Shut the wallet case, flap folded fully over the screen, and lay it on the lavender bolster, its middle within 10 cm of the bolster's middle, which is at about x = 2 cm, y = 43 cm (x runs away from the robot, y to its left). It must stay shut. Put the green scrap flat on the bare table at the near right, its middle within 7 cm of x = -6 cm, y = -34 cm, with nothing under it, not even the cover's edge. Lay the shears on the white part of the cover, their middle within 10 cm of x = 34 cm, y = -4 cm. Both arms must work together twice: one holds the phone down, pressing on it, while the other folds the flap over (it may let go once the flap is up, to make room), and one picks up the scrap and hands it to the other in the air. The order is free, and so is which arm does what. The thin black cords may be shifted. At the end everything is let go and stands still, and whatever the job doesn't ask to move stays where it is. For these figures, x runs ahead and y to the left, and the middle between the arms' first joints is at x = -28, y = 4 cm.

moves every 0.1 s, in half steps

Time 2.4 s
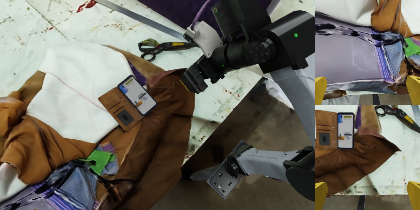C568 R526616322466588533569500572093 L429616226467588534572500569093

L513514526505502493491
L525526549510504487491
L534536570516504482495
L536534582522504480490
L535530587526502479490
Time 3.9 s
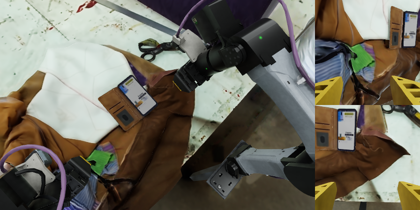C568 R519627325466590528568503573067 L448638261498583556571461559051

R429556524493500513492 L538522585526506479495
R440548521494500512500 L531516573522504480500
R438546522493500513484 L529514574523504481491
R434546523494500515484 L532512577525504483491
R426556524491498515491 L540520584525508480495
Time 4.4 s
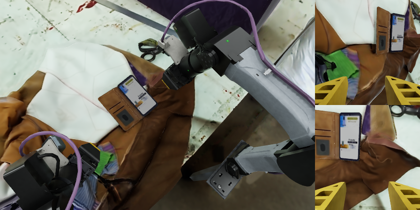C568 R510639329463589524567508574047 L453644272507577563567449554041

R439548516492498512500 L534516570522506482500
R439548516492500512484 L529518567520506484495
R434548517493500513484 L529522567520504486495
R427560518490498513492 L534530573520506486500
R439552514490498513500 L532526562517506489500
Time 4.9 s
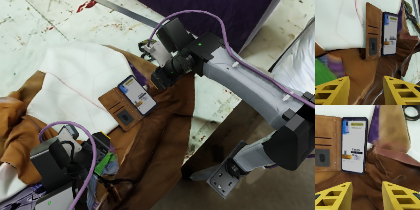C568 R500650333460589520566513574032 L458653283514573567564441550036

R439550514490498513484 L528528560516504492500
R436550516490498513484 L525530559516504495500
R429556517490498513491 L528540563513504494500
R438550512490498510500 L524536552512504496500
R444538510492498512484 L519530546510502497500
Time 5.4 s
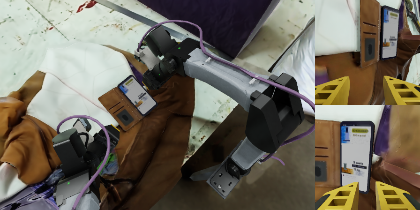C568 R491662336457589515565519574010 L463662290518570569562438547036

R449528510494498512484 L514522543512500498500
R449526510494498512500 L512520540510500500500
R454524509493498511500 L512522534508500501500
R457516507493500511500 L510518528506500501500
R461506506496500511500 L509514526506500501500
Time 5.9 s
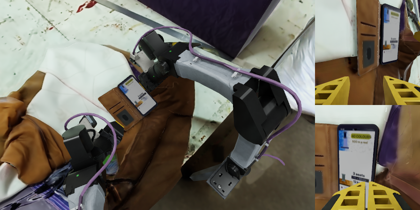C568 R486669338456589512564522574000 L465667295519569570562436546036

R461500506496500511500 L506512523506500501500
R462498507498498510500 L506512523506500501500
R462500507498498510500 L508512522
R464502506498498510500 L509514521
R467498504498498510500 L510510518
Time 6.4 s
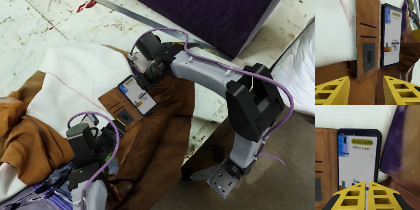C568 R484671339454588511563523574000 L465669297518568571562436545036

R471494503498500510500 L507508515
R474490503496500508500 L504504512
R476490502496500508500 L505504509
R477490501496500508500 L505504509
R479492499498498507500 L505504509
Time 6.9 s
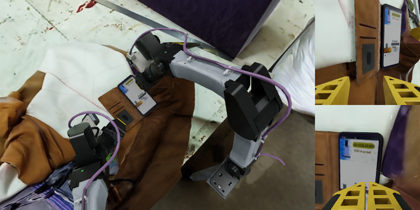C568 R482671339453587511563525574000 L465670298518568571562436545036

R482492500497498505500 L505504509
R487494500 L504502505
R494498499
hold
R503502497
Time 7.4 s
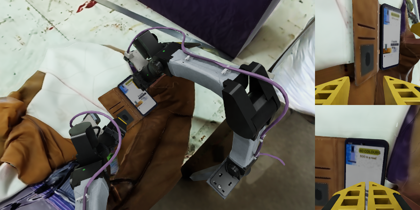C568 R480670339450586510562527574000 L466670299518567572562435544036

R503504497
R503504497
R503504497
R503502497
R503504497
R503504497
R503502497
hold
R503502497
R503502497
R503502497
R503502497
R502502499
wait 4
R496522501501502502500 L501518502
R493544501 L503536503498502501500
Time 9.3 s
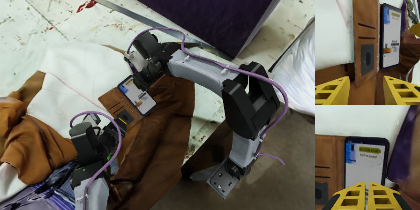C568 R480671339451587509562527574000 L466671299518567572562435544036

R491556502 L506546508
R491560505 L507550515
R490546510507502505500 L512538521
R489532514508502506500 L514522527
R490518513508502506500 L517504530505500503500
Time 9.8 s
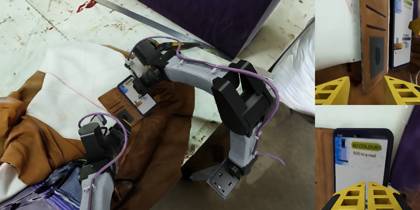C568 R479679338452587508562528573000 L469679300520569570563436545036

R492516512507502505500 L518494532
R493516511505502503500 L516476529
R495516509505502503500 L512460531506496501500
R496518508 L511448532506496501500
R496516508 L514440533506496501500
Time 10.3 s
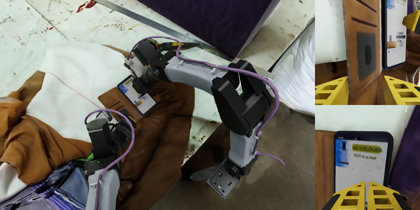C568 R479679339450586509562528574000 L473678303519569570563437545036

R498516507 L527434533
R499516506 L535430533
R499516506 L542428538502498506500
R499516506 L541430541502494512500
R499516506 L541438544500488518500
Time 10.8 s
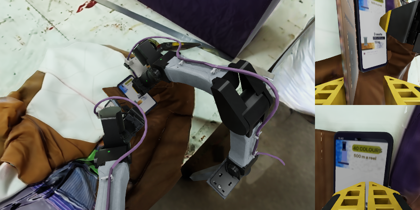C568 R479679339450586509562528574000 L482670309517569570565439544036

R501516504 L538454541496484521500
R501516504 L533472540493482523500
R501516504 L527492540492482525500
R503516503 L515514534488482523500
R503516503 L505524525488482520500
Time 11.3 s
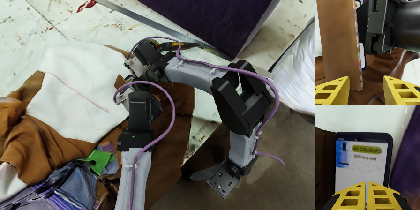C568 R478679339449586510561528574000 L492666318505571571571447547036

R512502506 L497524518490484519500
R523486509 L497518518491486518500
R539464517 L498516520493488516500
R552440520503498497500 L501514520494488515500
R568420527 L502516522496490514500
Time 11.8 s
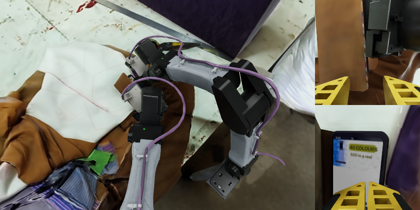C568 R481679340450586509562528573000 L494669321495573568573456553036

R560418523506496498500 L500514516496492511500
R554404531511490501500 L498516517494490512500
R551394534515480503500 L497518518496490514500
R562388545518478503500 L501524523495490517500
R552402532517482505500 L499522514496490514500
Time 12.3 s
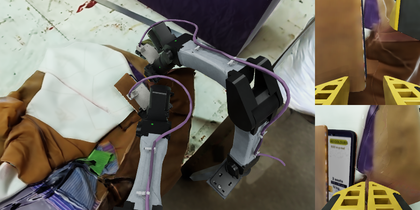C568 R491671349453588510560523576000 L496674323489574566574461555036

R550410529518476503514 L496522514496490514500
R551416531518468500507 L493520513497490513500
R547416536520468502500 L491518515497492513500
R551436554523464499507 L491520515498492510500
R550466555522458495511 L493520516498492510500
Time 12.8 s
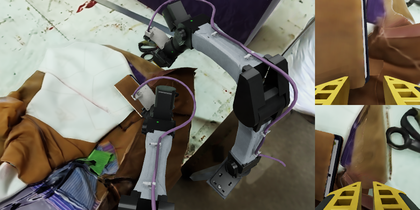C568 R499660359452586515549512586012 L497679324484575564575467557036

R545488561522452492520 L491512515499494508500
R546500566525448493514 L493506513501494507500
R544498567526446491520 L492482506502494506500
R543494568528446493513 L493462503502496506500
R538492569529446494520 L492442499501496504500
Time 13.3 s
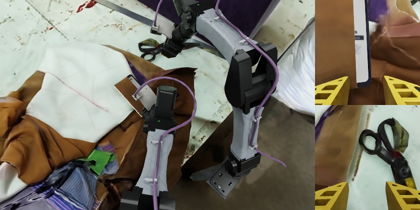C568 R506663373453587516527497596041 L497680325482575564575468558036

R539496567527446496514 L489420496502496506500
R534512558525450495510 L474416500506494508514
R530526550522454495500 L461416506509492511514
R523536538517460496500 L450426512511492514522
R517536533516466497500 L447436514510492515514
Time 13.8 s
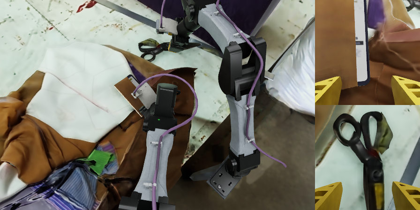C568 R512672388454587517499481598056 L496676324480575563575470559060

R514526530513472500500 L443442513510492515507
R510504522510480502500 L436442516510492515515
R507482518509486505500 L438440519513492516515
R506472511508492506500 L442440521514492514508
R505470506505494506500 L455440521514494511500
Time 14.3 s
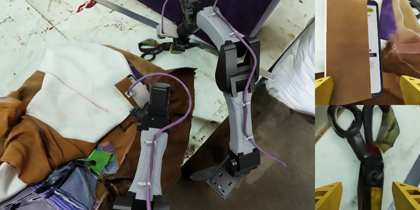C568 R512678390454588515490478597056 L489676324474574562575475561077

R505472506505496506500 L459440523514494511515
R505472506505496506500 L459442523514494511515
R507474505502498506500 L456440525516494510508
R507478502 L455440527516494510500
R503484497 L453442525516494510500
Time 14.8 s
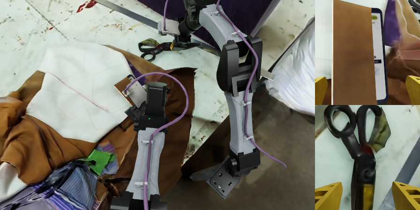C568 R513675392451586517489475596057 L486675325472573563576477561092

R499494493 L459442526516494510500
R498496491 L465444523515494509500
R499496493 L471446521515494509500
R499496496 L474448521513494507500
R499496496 L474448521513494507500
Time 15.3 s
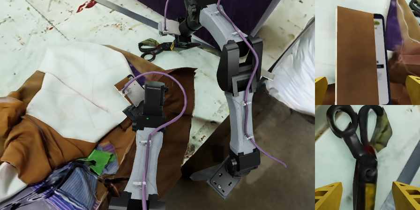C568 R513675391451586516489476596057 L484674326471571563576477561092

R499496498 L475448520513494507500
R499496498 L477456516512496506500
R499496498 L484470508508498504500
R499496498 L493478503
R499496498 L500480503
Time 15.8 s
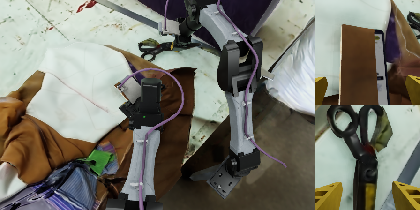C568 R513675391451586516489476596057 L480670328467568565575477562092

R500496500 L504482502
R500496500 L504486502
R500496500 L504494502
hold
R500496500 L503504500
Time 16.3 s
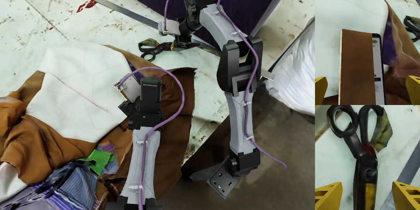C568 R513675391451586516489476596057 L480667328467567567575476561092

R500496500 L503504500
L504504499
L503504500
L503504500
L503504500
L503504500
L502504499
L502504499
L502504499
L502504499
hold
L497522505499498498500
L493538511
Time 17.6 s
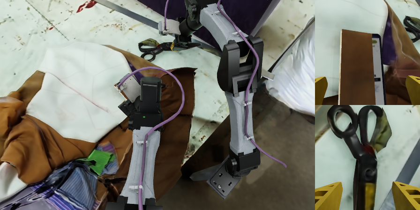C568 R513674391451586516489476596057 L480667329467566567575476561092

L491554515496498498500
L488574517493496498500
R500518503497500500500 L490584516490496500500
R497536505494500499500 L490588513487496503500
R494552508492502499500 L493574511485496507500
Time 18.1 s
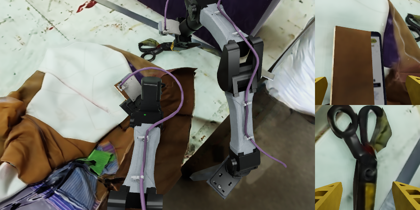C568 R513674391451586516489476596057 L481673332467566567575476561092

R490564510490502498500 L495560509485494510500
R493566511489502499500 L494552502485494510500
R492570512489502499500 L494558492477494513500
R490566510492502499500 L493570482470494517500
R488558510494502499500 L496576480467494519500
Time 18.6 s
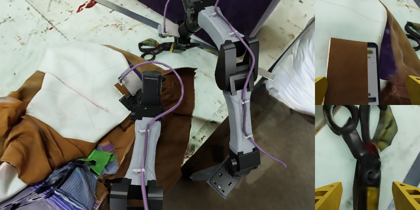C568 R513679392452586514489479597057 L479671337462564567574478563092

R488552510494502499500 L500578474467496517500
R486554511 L500576472467496517500
R484560513 L500574472467496517500
R482560512 L498572476465496518500
R481558515 L500574474465496518500
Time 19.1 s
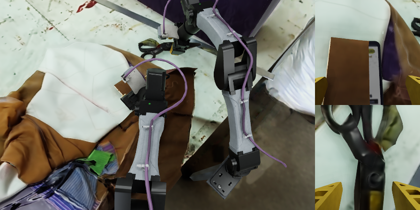C568 R513682392452587512489480597057 L479673337457565562574487566092

R481550515 L500574472467498517500
R486548514 L499574467470498514500
R487546513 L498572468472498510500
R489544512 L497568471476498509500
R489542512 L499566473478498508500
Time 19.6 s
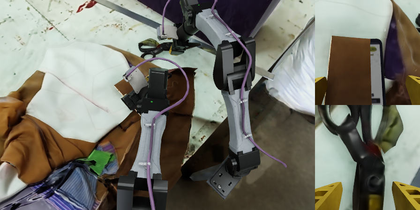C568 R512683392452587513489480597057 L479674337454566559574492567092

R489542512 L498566476478498508500
R489538509 L501562476479500506500
R494524505 L500542482484500503500
R498508504 L502536483486500499500
L503534485487500497500
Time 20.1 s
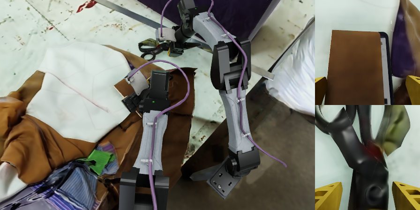C568 R511688393452587512490481598057 L479677335450567556574499568092

L504532486489500496500
L506530488492502496500
L507526489493502495500
L506524492495502494500
L506524492495502494500
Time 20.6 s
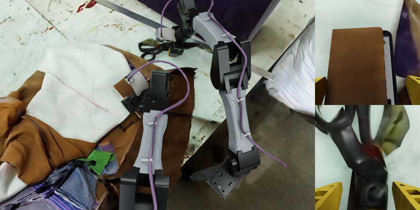C568 R511688393452587512490481598057 L478678335449567554573500568092

L505498493495502494500
L503470495493502495500
L502446496495502494500
L499420506501502494500
L497416505514500489500
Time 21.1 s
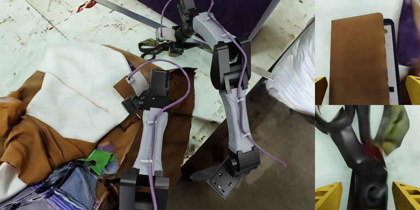C568 R511688393452587512490481598057 L480678332453574548575505566092

L492418506526500487500
L492426499532500482500
L491412502542500479500
L492410509547500475500
L490410516551500474500
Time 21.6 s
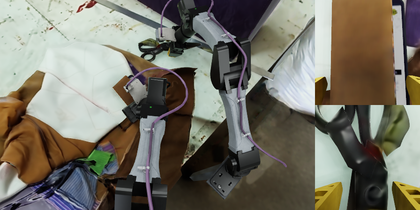C568 R511688393452587512490481598057 L481682325462578550576496565092

L487420529550498480500
L486432537545498486500
L487442547541498493500
L485454545535496495500
L483460539529496497500
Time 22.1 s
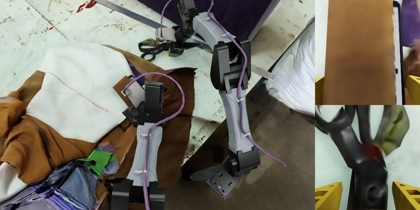C568 R511688393452587512490481598057 L482682326467575557576485563092

L485468538524496501500
L487472541521494504500
L488474543519494505500
L488478543513494513500
L492484538505494519500
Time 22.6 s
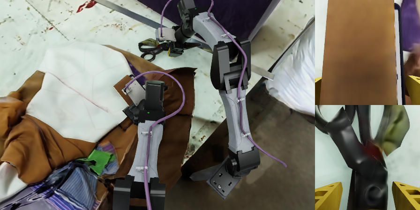C568 R511688393452587512490481598057 L482683328464574557575487564092

L487484531497492525500
L489484524493494529500
L490480519495496522500
L492486509498498517500
L494490505500500513500
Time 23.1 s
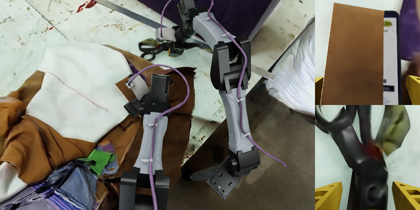C568 R511688393452587512490481598057 L481683331455573552574497568092

L494490505500500510500
L494490505502502509500
L492488506502502509500
L494488508502502509500
L494490505501502507500
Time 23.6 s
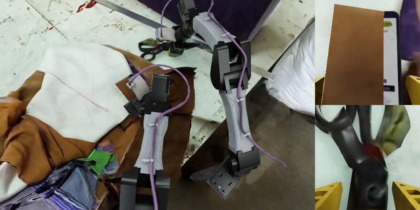C568 R511688393452587512490481598057 L481682331454572552574499567092

L494492505502500506500
L494492505
L495492504
L497494505
L498494504
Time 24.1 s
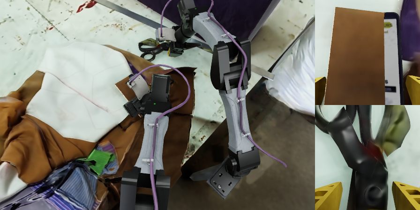C568 R511688393452587512490481598057 L480682331453571551574501567092

L498494504
L499494506
L499494506
L499494506
L499494506
L499494506
L499494506
L499494506
L499494506
L501494504
L501494504
L501494504
R500500500500500500460 L501494504502500499467
R500500500500500500460 L501496504502500499467
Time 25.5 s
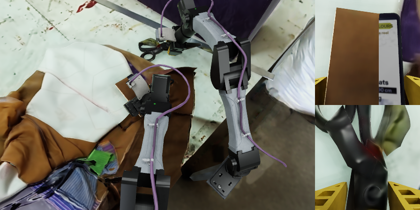C568 R511688394452587513490480598044 L480682332452571552574501567086

R497498500498500501472 L503494503502500499474
R497498500498500501472 L501494502502500499474
R497498500500500503472 L501494502502500499474
R508486504 L499472498
R516476507 L499452496
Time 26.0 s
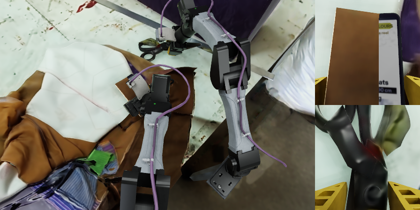C568 R511688394452587513490480598044 L480682332452571551574502567086

R522456508501504502490 L498430491
R524434504501508502490 L498410488
R528408500501516502490 L498390488
R532380498503522503490 L497372490507500499490
R530372499504524505490 L497376493512500498490
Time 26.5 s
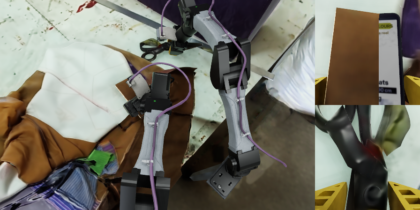C568 R513687393455589510493485599044 L480680330453574547575505566086

R528366500507524505490 L496382495516500500490
R521364506512520508490 L497390497516500500490
R512362511516516510490 L497394500518500500490
R504362512519512513490 L497394500518500500490
R503360516521510514490 L496394501518500500490
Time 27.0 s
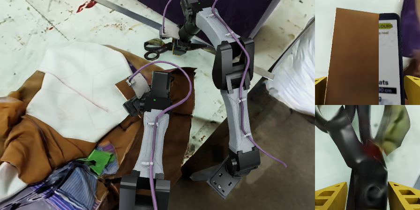C568 R517685391460591509500490600044 L481678329453575547575505566086

R501356517523510515490 L496400501518498500490
R500360518523508515490 L496418501514498501490
R498356520524510517490 L496446501508498501490
R499360521525508515490 L496474501
R499364521525508515490 L496490501
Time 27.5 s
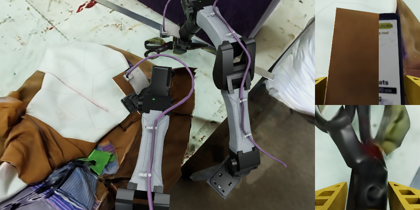C568 R517683390461591509503491600044 L481666329454572552575500566086

R498368520525506515490 L496496501
R498372520525506515490 L497496503
R498374520524504517490 L497494505
R498376517523504515490 L498496504
R497384515523504515490 L498498504
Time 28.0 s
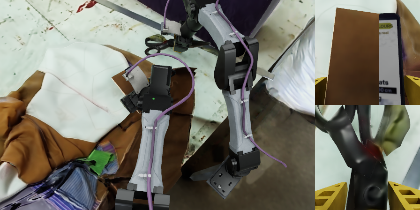C568 R518678391460591512505489599044 L480665329453571552575501567086

R493398513520502515490 L498504501
R488420510516500513490 L500504500
R487452506510498510490 L500504500
R490482503504498505490 L500504500
R496504501 L500504500
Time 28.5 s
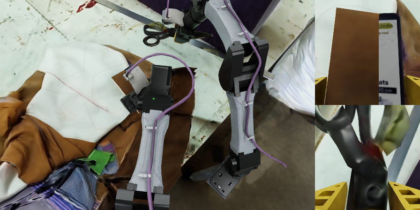C568 R517665393455587520507481598044 L480665329453571552574501567086

R497508503 L500506500
R498508501 L500504500
R498510501 L500506500
R499514498 L500504500
R499514498 L500504500
R500514500 L500504500
R500512500 L500504500
R500512500 L500504500
R500512500 L500504500
R500512500 L500504500
R500512500 L500504500
R500512500 L500504500
R500512500 L500504500
